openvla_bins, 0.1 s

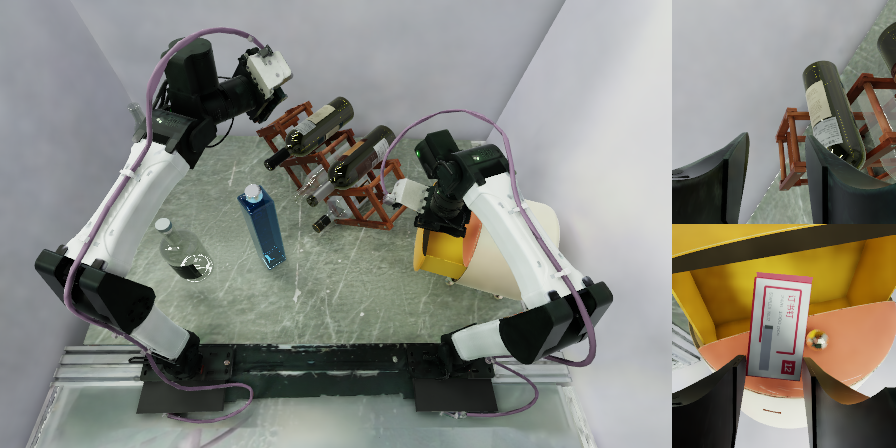R 261 -1 729, 15 29 94, 28 -93 24, 38. L -115 -271 656, 67 -53 51, 52 83 18, 40. Camera 854, 4 -52 -85

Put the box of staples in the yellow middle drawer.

129 128 129 128 128 128 52 128 128 128 128 128 128 118
